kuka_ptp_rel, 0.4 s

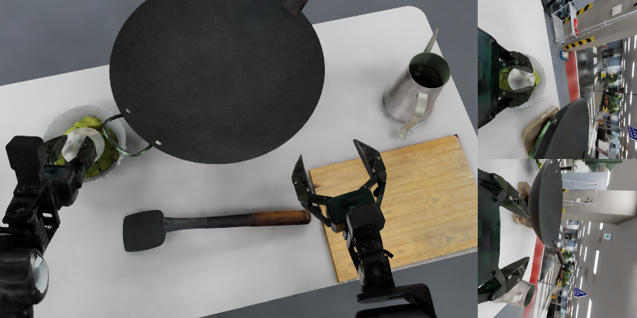R joints 17 -2 -6 -116 4 8 8, 515 -262 171, 99 4 -9, 5 -99 13, 96. L joints -22 17 -11 -97 18 53 -3, 641 194 101, 80 -21 -56, -25 -97 0, 38. Camera 221 -42 998, 33 -7 -94, -21 -98 0

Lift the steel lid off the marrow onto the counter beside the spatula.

L: PTP_REL {A1 -0.86, A2 0.14, A3 -0.78, A4 1.30, A5 0.87, A6 -0.45, A7 0.88}
L: GRIP(0.0)
